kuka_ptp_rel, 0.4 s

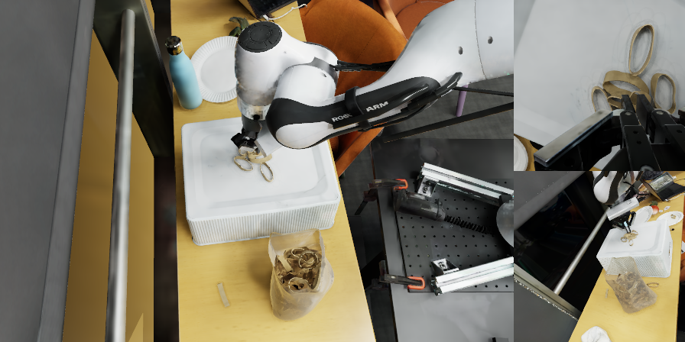R joints -3 30 -9 -95 5 125 38, 669 -117 205, 0 0 -100, 77 64 0, 11. Camera 656 355 1009, 2 -45 -89, -100 -4 0

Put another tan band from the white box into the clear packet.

PTP_REL {A1 0.02, A2 0.09, A3 -0.04, A4 0.10, A5 0.03, A6 0.00, A7 -0.02}
GRIP(11.5)
